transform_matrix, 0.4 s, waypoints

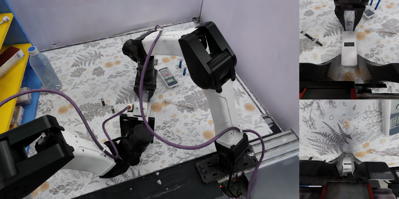R 333 -126 19, 2 -1 -100, -44 -90 0, 27. L 224 -73 22, 84 -39 -37, -42 -91 1, 55. Camera -137 3 702, 55 -17 -82, -31 -95 0
right matrix: 0.896 -0.444 0.015 0.333 -0.444 -0.896 -0.006 -0.126 0.016 -0.002 -1.000 0.019; gripper: 0.027
left matrix: 0.337 -0.421 0.842 0.224 -0.151 -0.907 -0.393 -0.073 0.929 0.005 -0.369 0.022; gripper: 0.055

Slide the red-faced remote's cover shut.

right matrix: 0.897 -0.442 -0.009 0.348 -0.442 -0.897 0.000 -0.136 -0.008 0.004 -1.000 0.025; gripper: 0.026
left matrix: 0.337 -0.422 0.842 0.223 -0.151 -0.907 -0.394 -0.074 0.929 0.006 -0.369 0.022; gripper: 0.040
